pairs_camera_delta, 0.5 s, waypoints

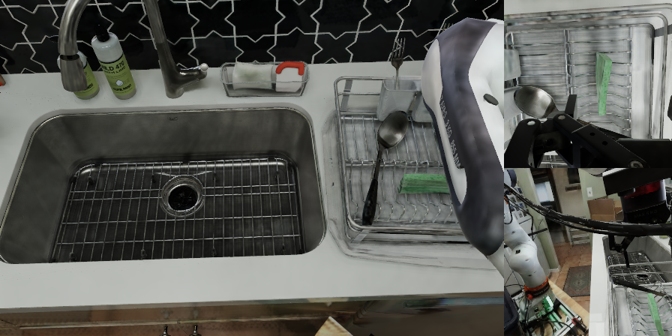R 377 -41 632, 20 42 88, -9 91 -41, 88. Camera 778, -2 -53 -85

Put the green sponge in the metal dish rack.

done
